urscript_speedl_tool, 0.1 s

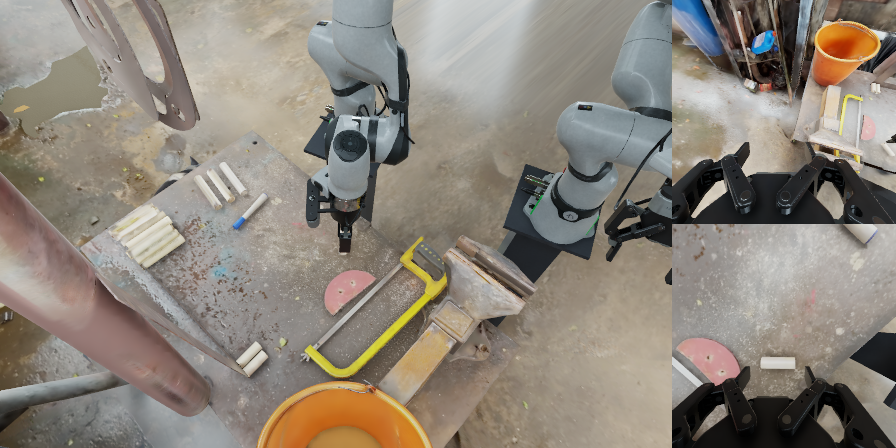R 20 1057 619, -3 100 -1, 0 1 100, 89. L 496 704 346, -20 88 -42, -89 1 46, 90. Camera 1100, 0 85 53, 100 0 0

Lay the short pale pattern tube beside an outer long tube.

speedl(in_tool([-0.003, 0.000, 0.030, 0.03, -0.03, 0.03]), a=5) # right
rq_move(4) # right
speedl(in_tool([0.000, 0.000, 0.000, 0.00, 0.00, 0.00]), a=5) # left
rq_move(0) # left
